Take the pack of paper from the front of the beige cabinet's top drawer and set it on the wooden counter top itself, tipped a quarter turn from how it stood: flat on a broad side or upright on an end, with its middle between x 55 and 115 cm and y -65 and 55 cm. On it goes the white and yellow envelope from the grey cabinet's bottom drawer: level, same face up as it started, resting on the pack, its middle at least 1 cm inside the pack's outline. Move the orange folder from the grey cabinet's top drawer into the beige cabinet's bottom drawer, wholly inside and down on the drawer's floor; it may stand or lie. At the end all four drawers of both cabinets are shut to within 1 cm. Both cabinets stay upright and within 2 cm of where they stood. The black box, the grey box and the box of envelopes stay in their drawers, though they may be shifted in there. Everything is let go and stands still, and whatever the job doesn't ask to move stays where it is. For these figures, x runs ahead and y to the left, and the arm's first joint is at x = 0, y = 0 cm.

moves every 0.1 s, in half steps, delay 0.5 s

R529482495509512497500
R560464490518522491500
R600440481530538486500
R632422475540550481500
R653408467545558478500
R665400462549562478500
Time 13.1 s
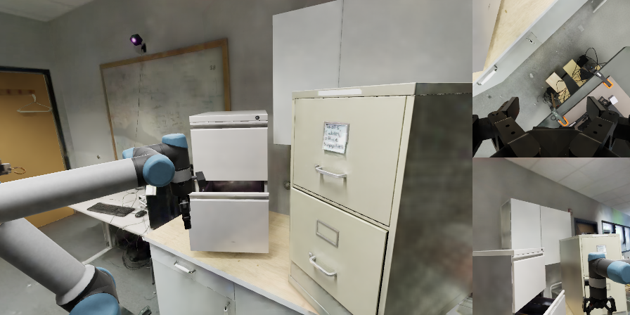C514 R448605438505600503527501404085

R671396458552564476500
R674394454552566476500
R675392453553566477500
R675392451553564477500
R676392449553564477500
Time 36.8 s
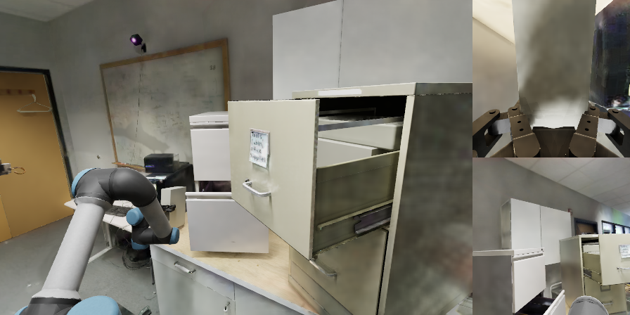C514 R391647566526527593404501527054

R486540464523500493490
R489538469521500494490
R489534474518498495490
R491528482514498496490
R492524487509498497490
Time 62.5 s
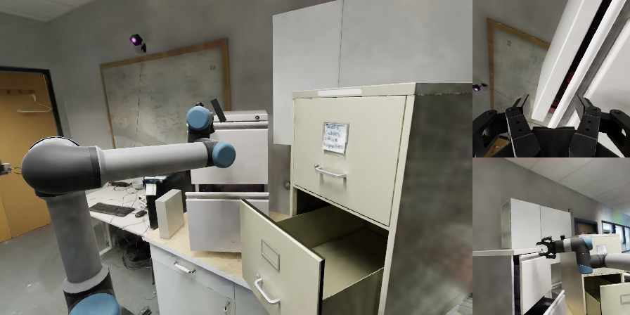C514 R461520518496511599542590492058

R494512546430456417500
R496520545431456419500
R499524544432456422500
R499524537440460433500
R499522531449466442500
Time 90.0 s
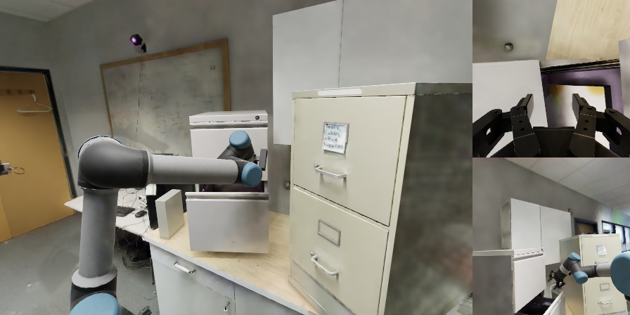C514 R511590515520574564482567428054

R452564439428480517500
R465588451448486513500
R477604461466490508500
R486590464480494504500
R491572462489496503500
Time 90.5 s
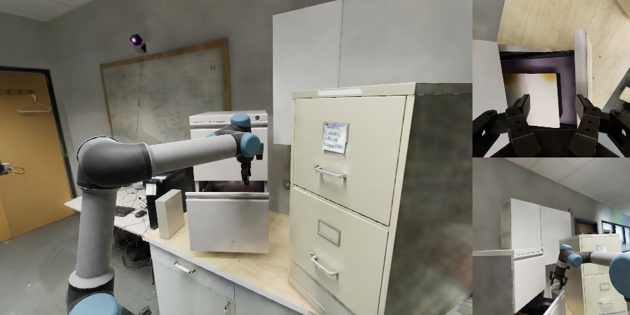C514 R503591505507595530486530406058

R494548460495498503500
R495528456
R497514455
R498508453
R497504438
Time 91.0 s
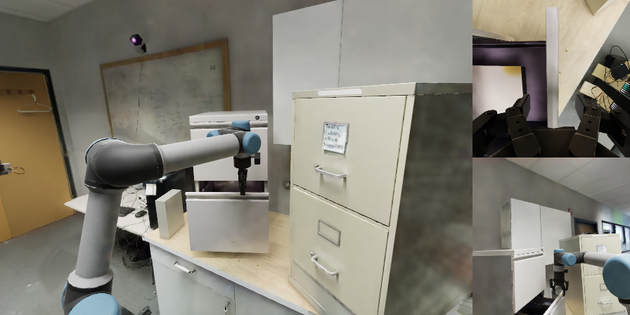C514 R498602498500600505491505401058

R495502423
R492502393
R492502367
R490502348
R487502334
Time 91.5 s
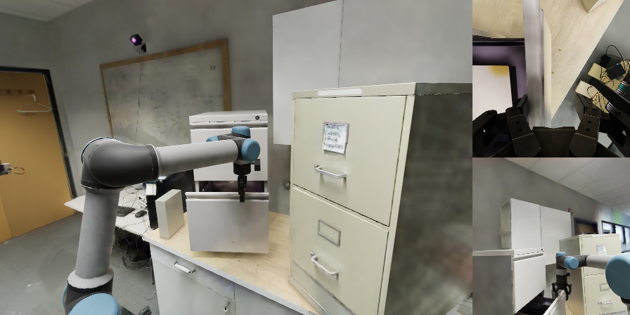C514 R497607493499600504492503400058

R489502337
R489502341
R491502369
R492502393
R496476434
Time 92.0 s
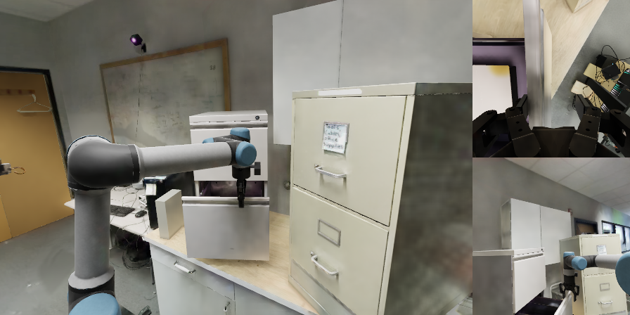C514 R496607478499600504492504400059

R498448468
R488428517501498504527
R478414556503492509527
R460436599509484518527
R442464631515478526527
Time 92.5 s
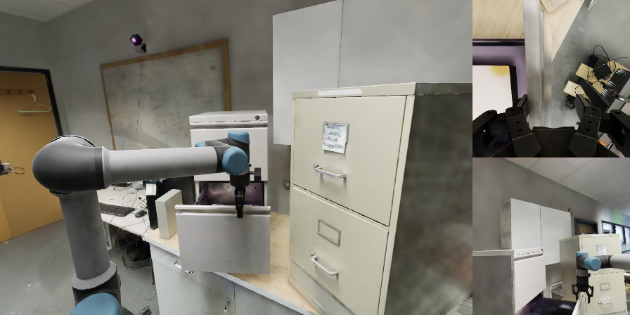C514 R495607457499600504492504400058

R427508643519472531516
R417544648522470536500
R412580638523468539500
R411604629523468541500
R411620615523468541500
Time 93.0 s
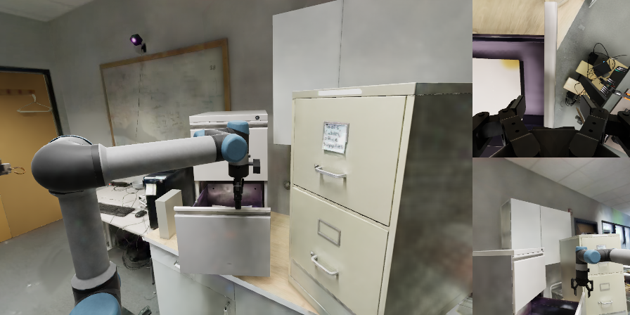C514 R492596463494600506496506400083

R412632604521470538500
R420626586519472533500
R430616570518476531500
R449584547512484521500
R468556528508490515500
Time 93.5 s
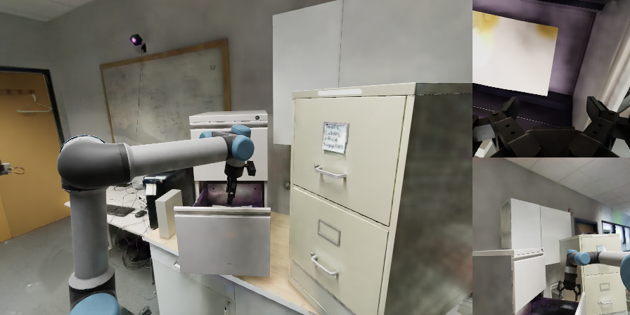C514 R480605484474595515510518402085

R481534513504494508500
R490520505
R494512500
R496510499
R497508497
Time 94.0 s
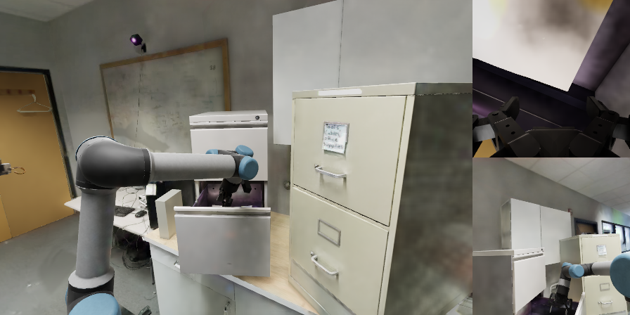C514 R470620495459589519518528406085

R499504497
hold
hold
hold
hold
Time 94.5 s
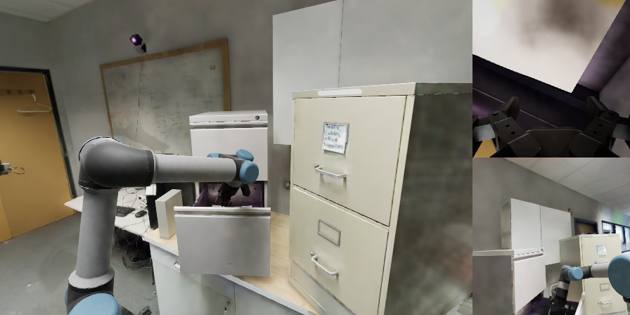C514 R469623497456588519519530407085

R499536497
R497572495
R498606493
R497626491
R499618491
R498604493
R499586496
R501572496
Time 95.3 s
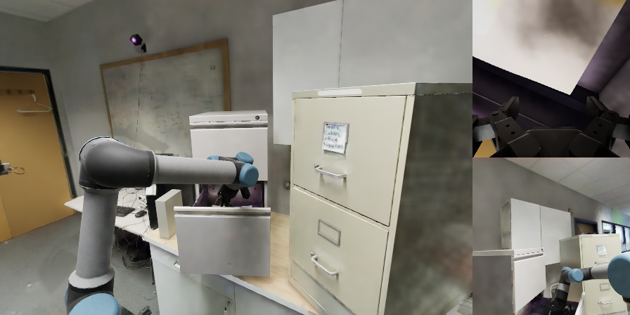C514 R468628496456588519519530407085

R502550507
R503532516
R504518527
R504510533
R504502539
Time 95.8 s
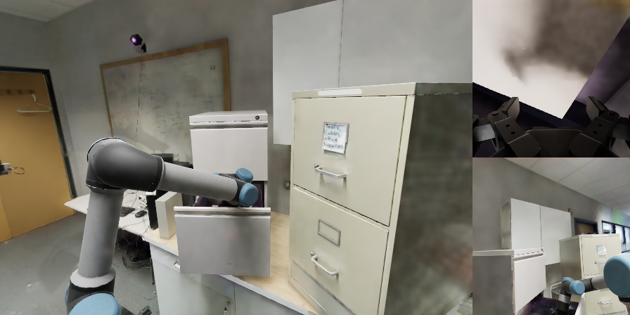C514 R467644495456588519519530407085

R506500542
R506498542
R505496544
R506492535503502499500
R505488529
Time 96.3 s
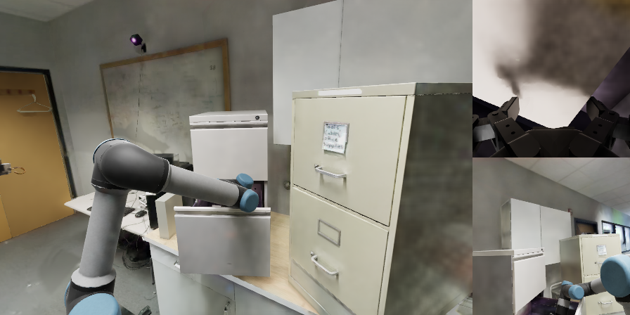C514 R468649497456588519519530406085

R505482523505504497500
R504478520508506496500
R507472519508508494500
R507466519509510492500
R509460519512518487500
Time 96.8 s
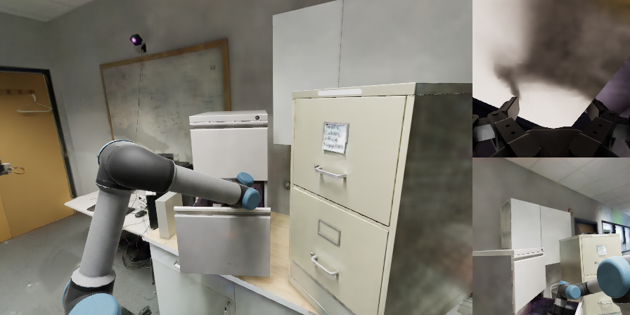C514 R468649503456588519519529406085

R510454520517526480500
R512450521521532475500
R514446521522536471500
R514440521524536470500
R514434523526538471500
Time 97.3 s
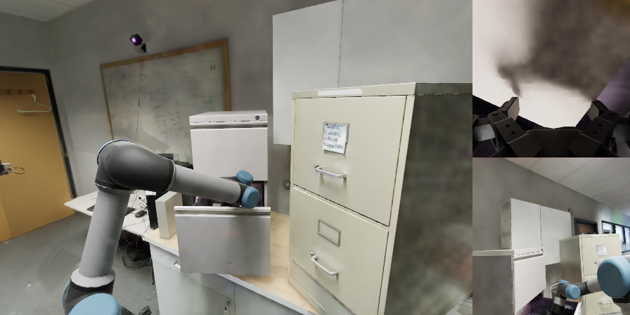C514 R469646505459588523516532406085

R517426524529538469500
R519420525532538470500
R521414528534534473500
R523412528535530475500
R523406533536524478500
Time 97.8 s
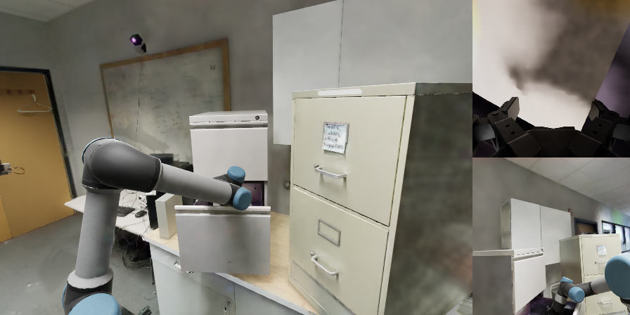C514 R471641508473590536506539408085

R524404537538520480500
R519404546536514484500
R514404555535510488500
R510412556530504493483
R506420554523502495483
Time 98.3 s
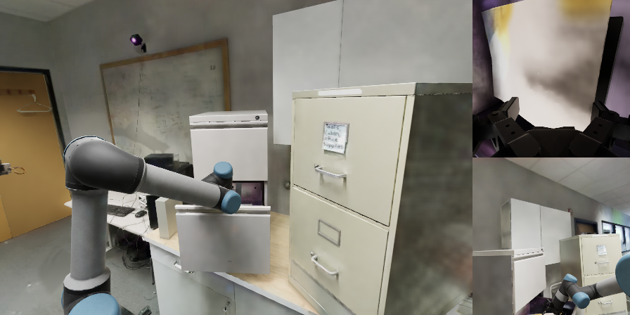C514 R475629512496584554495554416085

R503432549516500497466
R503444543509500499466
R502466539504500499464
R504486535503500499470
R502500532503500499473
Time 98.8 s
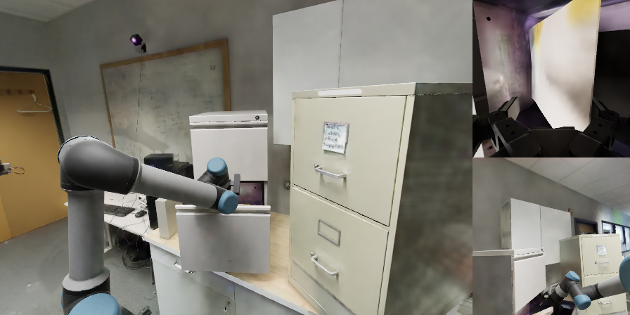C514 R477616519505574567494568427085

R503510530503500499479
R502508521503500499460
R501504515500500500462
R501500511500500500468
R502496507500500500470
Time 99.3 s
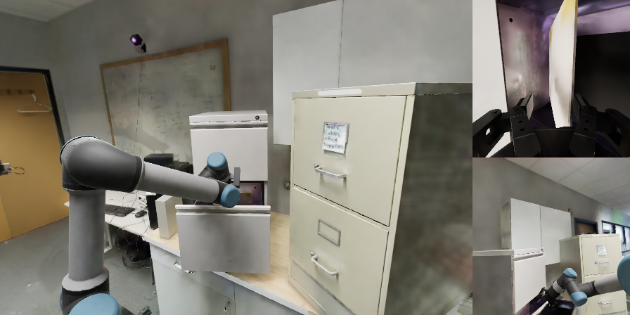C514 R478611524505571570494570429042

R503494505500500500481
R501494504501500498488
R501494504501500498488
R501494503501500498488
R501496503
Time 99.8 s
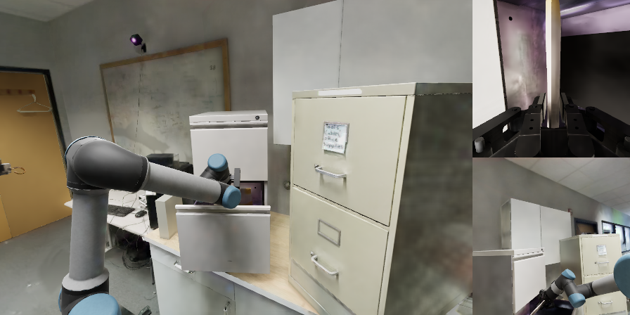C514 R478613526505571570494570429016

R499496502
hold
hold
hold
hold
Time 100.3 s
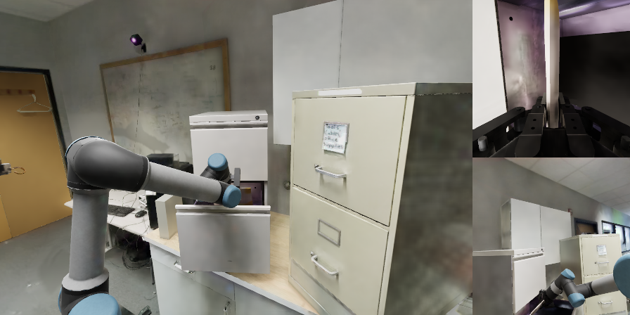C514 R478613527505571570494570429012

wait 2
R498478480
R498458461
R496434440
R495418423
R494408412
R494402406
R500384393502504501490
R508368383503506499490
R505354372505506497490
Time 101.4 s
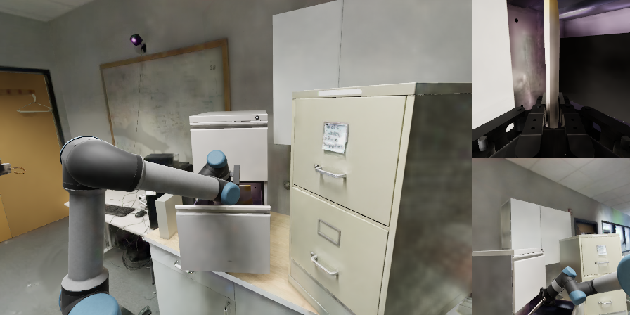C514 R477608524506571570495571429012

R501344364506506495490
R490338358506506495490
R479336355506506495490
R449344358507506498490
R421354364506504500490
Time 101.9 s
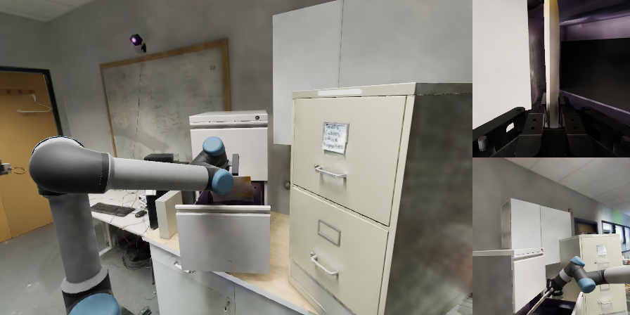C514 R478589508507570571495571430012

R380382382506500506490
R345408400507496511490
R316440427508492515490
R296464448509490519490
R285490470510490522490
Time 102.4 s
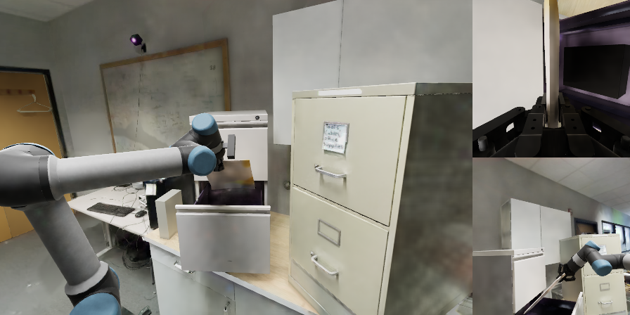C514 R475567490510568573495574433012

R280506485509490524490
R280524499512490523490
R279536508512490523490
R288556525513490519490
R298574541515492517490
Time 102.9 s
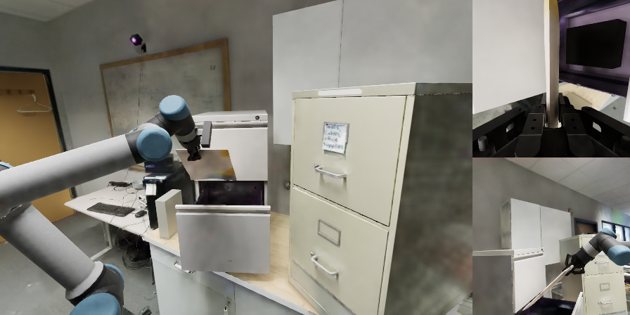C514 R449552476504564577492577436012

R328592565520496510490
R353606586526500504490
R385616604530506499490
R406624617533510494490
R425630625537514491490
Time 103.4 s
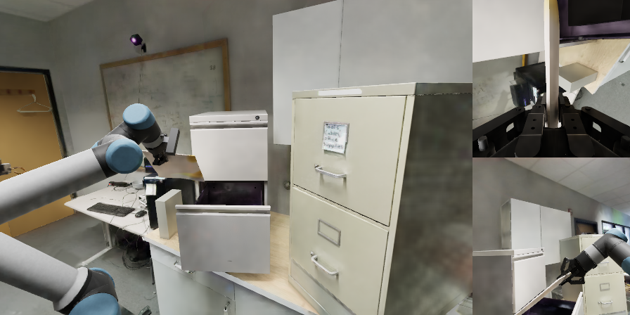C514 R420555477494559580488579440012

R435636631540518487490
R442642637543520484490
R445648640543524482490
R445656640545526483490
R445662640546528481490
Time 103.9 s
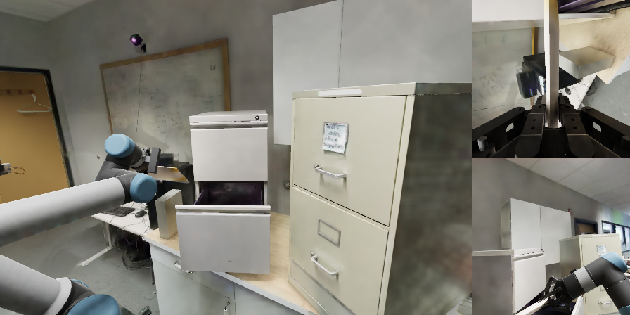C514 R400570491494548588488587452012

R448666632546530481490
R449666627544530480490
R456650606538528485490
R464634587531524487490
R476598557521518492490
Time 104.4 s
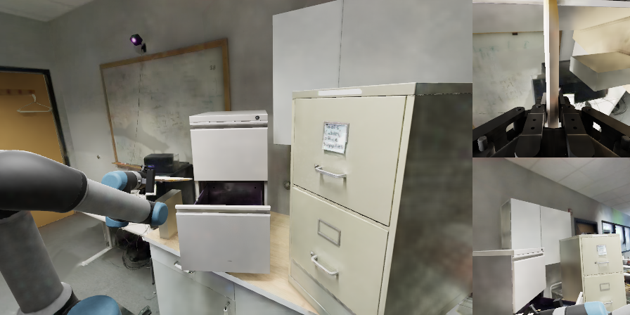C514 R391592515508525597493597476012

R485564535512512495490
R492538518505506497490
R498522508
R501512504
R501508503
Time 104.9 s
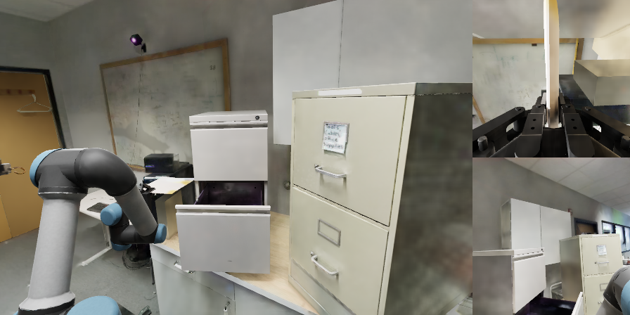C514 R384613532523503597499600497012

R502506501
R502504501
hold
hold
hold
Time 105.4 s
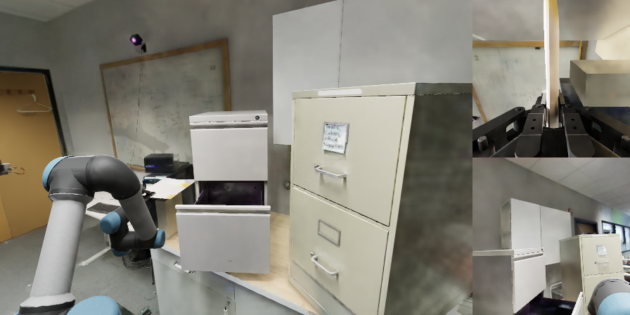C514 R383617534525500597500600500012

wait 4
R499520508
R499540516
R498552520
R497558522
R498552518
R498544512
R498532508
R499520504
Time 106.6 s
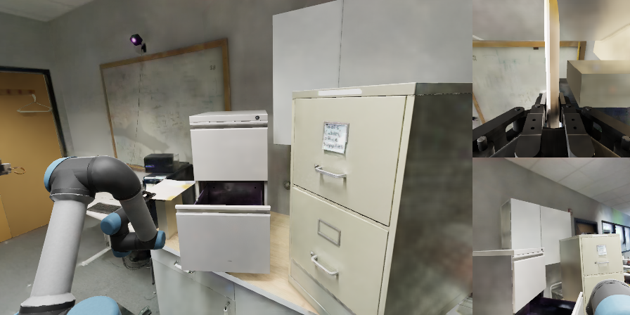C514 R383619535525501597500600499013

R497512501502500501526
R497508501502500501526
R497504501500500500526
R497504501500500500526
R497502501500500500519
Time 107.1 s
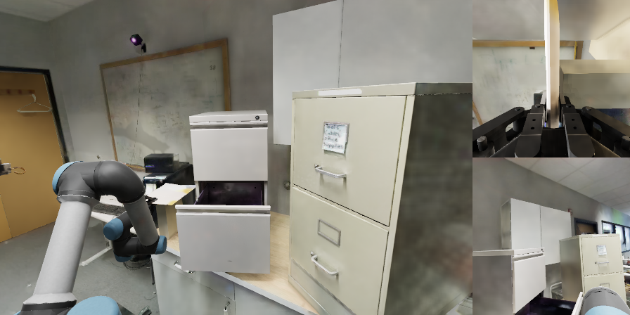C514 R383627537526501597500600499013

R497502501500500500506
hold
hold
hold
hold
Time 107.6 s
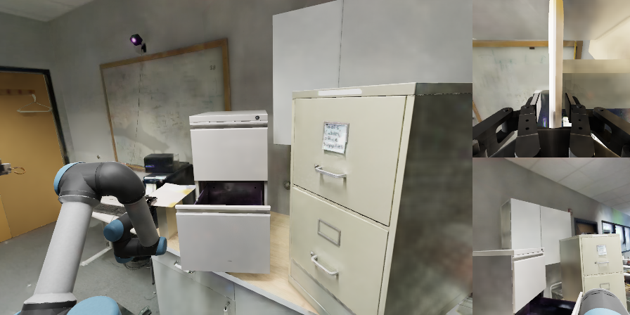C514 R383628537526501597500600499036

hold
R495500471
R485500441
R481494408
R480490385
R508462368496504501462
R538438359493506502462
R573412362488508505462
R601396368486510506490
R621388377484512505473
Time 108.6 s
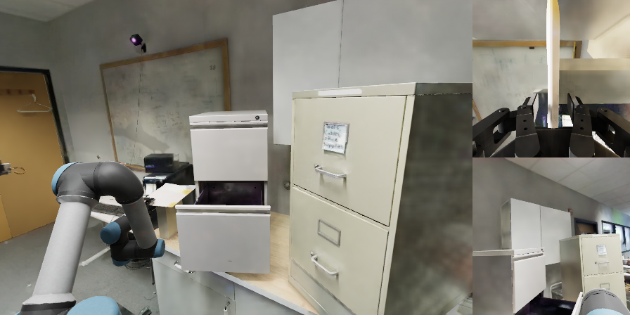C514 R381628531526501597500600499039

R631384384484514505487
R640384389484516505500
R645386393486516506500
R649392394486516506500
R653396393486516506499
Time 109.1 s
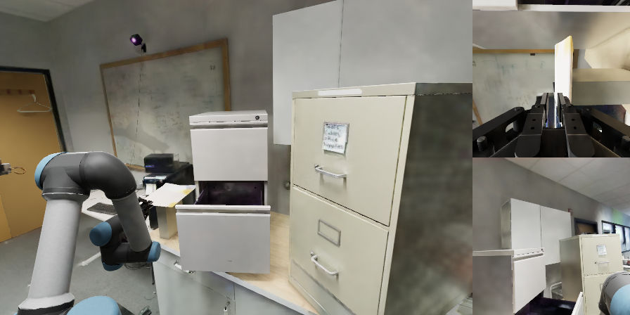C514 R389617511529506596499600494001

R658406393486518506499
R662416392486518506499
R669434392486518506499
R673450391486520504499
R677472391486520504499
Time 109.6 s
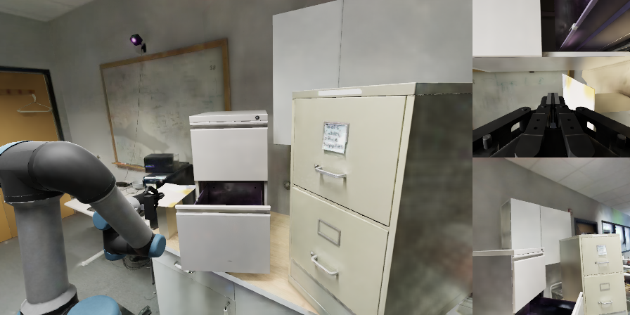C514 R411599496536514592495599487002

R679490391486520504499
R681510392487518507499
R681524394487518507499
R682538396487516507499
R681550398489514507499
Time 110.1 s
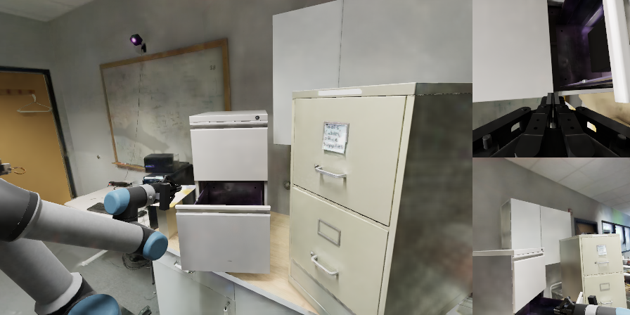C514 R436588481544522587491598480002

R680564404489512509499
R678576410489510509499
R675590419488508511499
R674598427488506511499
R674606442488504511499
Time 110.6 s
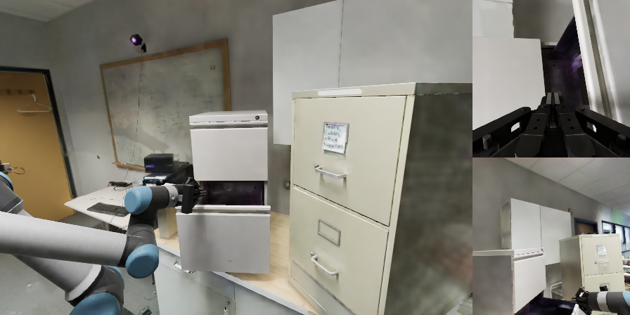C514 R464590466551529581487596474002

R672610454490502512499
R650600483491500510499
R630588508493500508499
R593562525494500505499
R560540536
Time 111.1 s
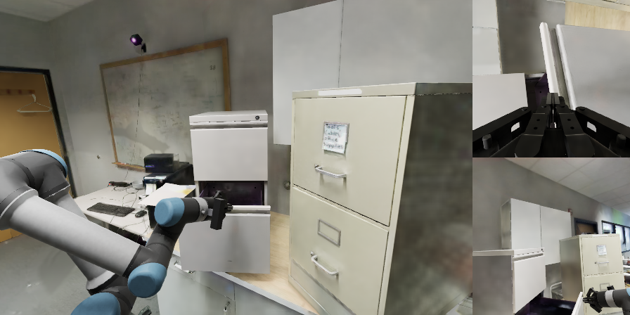C514 R490602454553537577480593469002

R534522538
R520510538
R510504535
R506502533
R504500539
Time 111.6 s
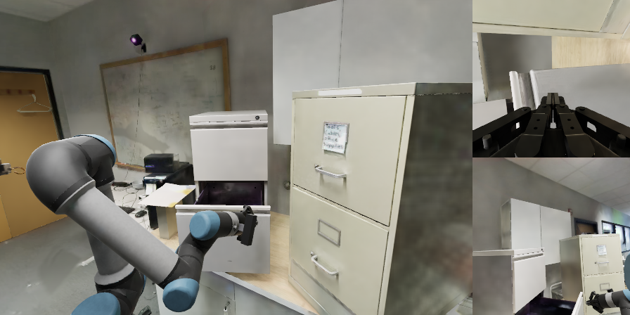C514 R510615453551542575476591465002

R504500545
R504498566
R507498584
R507498609
R509498631
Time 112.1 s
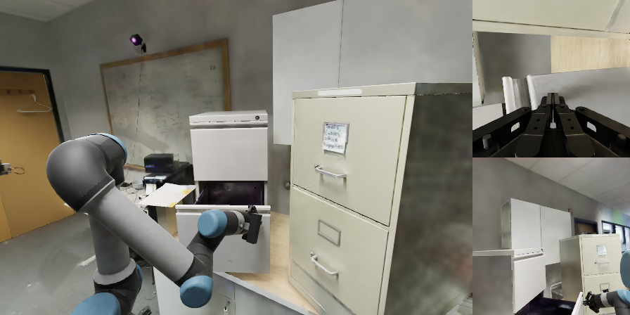C514 R512617459551543575476590465002

R510498646
R512498655
R511498659
R512500661
R511500663
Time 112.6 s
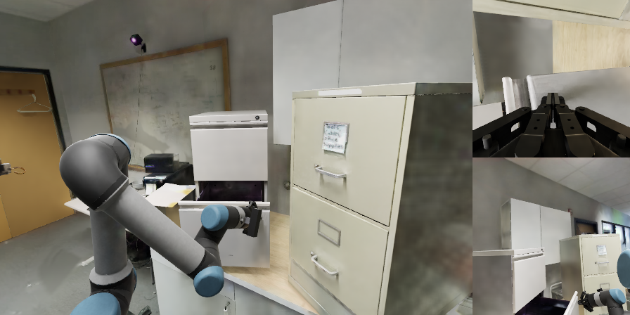C514 R513617468551543574476590465002

R511498663
R511498663
R509498662
R509498650
R509500637
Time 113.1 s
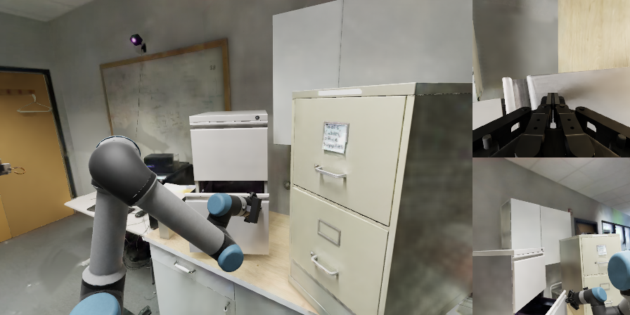C514 R515617493551543574476590465002

R506498613
R504498594
R503498570
R500498552
R499500535
